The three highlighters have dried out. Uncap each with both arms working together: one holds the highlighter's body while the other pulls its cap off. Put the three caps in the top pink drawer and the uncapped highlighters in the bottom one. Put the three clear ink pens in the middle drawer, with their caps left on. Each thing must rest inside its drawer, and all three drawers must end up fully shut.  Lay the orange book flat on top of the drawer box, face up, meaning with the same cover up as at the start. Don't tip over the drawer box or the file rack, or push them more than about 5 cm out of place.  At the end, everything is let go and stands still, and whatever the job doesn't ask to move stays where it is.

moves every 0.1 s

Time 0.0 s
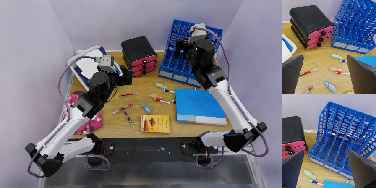C561 R556635396495514599599489507085 L480651369532511594591469472084

R499507494499500501500 L502506496499501500500
R497514488 L504512492
R494532473497499504500 L510530482496503502500
R492539458498499507500 L515541472495504502500
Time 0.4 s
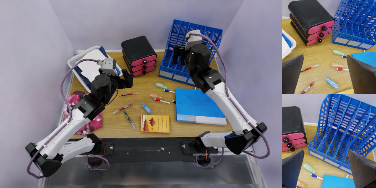C561 R555646392493521597599487510085 L482657366534516593591471471084

R491543447499499511500 L520550464494505501493
R492542444501501514500 L519554462493504501493
R491543446501502515495 L519555462493502500491
R491548448499503515495 L519554464494501499500
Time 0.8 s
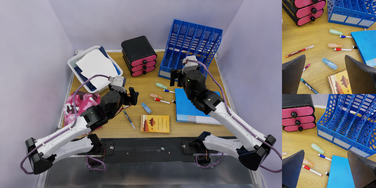C561 R551665372487527595598493516082 L489678352542527587590475465076

R491551450498504515495 L519555464494501498494
R492552451498504515500 L519554466494500498500
R493554450497505515500 L520552466494500497494
R493554451497506515500 L522551466493499496500
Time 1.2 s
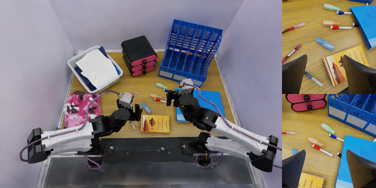C561 R546685354480531593598502521079 L495698339546537581589476460069

R494555451496507515500 L522550468493499496494
R496559451495508514500 L521551469493498496500
R500561452495509513495 L519540475495498495500
R501561453495510512495 L517531479496498493500
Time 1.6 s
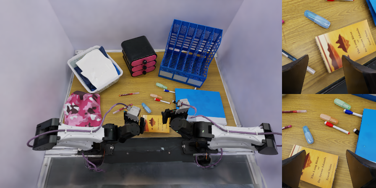C561 R540704336472535589596515524077 L500718328547547575588479458065

R504553462496510510500 L514514488497496491500
R506545470498511510500 L512507493498496491500
R509529483501511510500 L509499497500496492500
R509515491502510510500 L506497500501497494500
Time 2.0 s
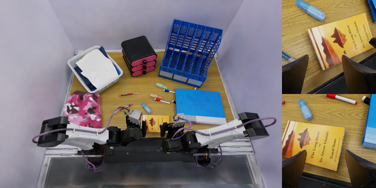C561 R539721324474541587596518520075 L503722325548547574588474459065

R508502499504508509500 L503496501501497495500
R507495504505506506500 L502496502501497496500
R506492506506504503500 L501496502501497497500
R506492507506503501500 L500497502502497498500
